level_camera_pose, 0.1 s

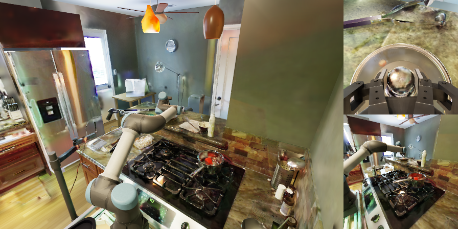R -36 602 1519, 14 74 65, 97 1 -22, 40. Camera 1070, 0 39 92, 100 0 0
R491650630514574565597501478040

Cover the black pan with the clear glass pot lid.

R491650630514574565597501478007
